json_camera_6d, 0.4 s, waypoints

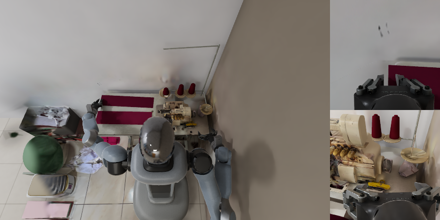R 306 152 1286, -20 -43 88, 97 -23 11, 103. L -631 -104 1610, 2 -60 80, 100 0 -3, 27. Camera 1378, 1 -48 -88
{"right": {"position": [0.306, 0.152, 1.286], "rotation": [-0.159, -0.875, -0.458, 0.967, -0.232, 0.109], "gripper": 0.103}, "left": {"position": [-0.631, -0.104, 1.610], "rotation": [-0.022, -0.803, -0.596, 0.999, -0.003, -0.033], "gripper": 0.027}}

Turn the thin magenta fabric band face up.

{"right": {"position": [0.306, 0.152, 1.286], "rotation": [-0.159, -0.875, -0.458, 0.967, -0.232, 0.109], "gripper": 0.103}, "left": {"position": [-0.632, -0.103, 1.611], "rotation": [-0.024, -0.806, -0.591, 0.999, -0.006, -0.032], "gripper": 0.000}}
